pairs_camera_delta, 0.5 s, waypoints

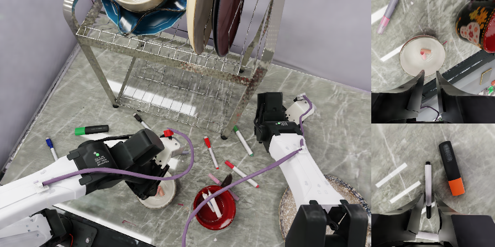R 287 16 783, 56 -12 82, 59 75 -29, 27. L -90 168 639, 41 34 85, 66 53 -53, 28. Camera 760, 0 -34 -94

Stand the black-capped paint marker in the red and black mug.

R: position x=+0 y=-2 z=+3 rotation rx=+0.5 ry=-0.8 rz=-0.6 grip=+1 | L: position x=+0 y=+0 z=+0 grip=+1
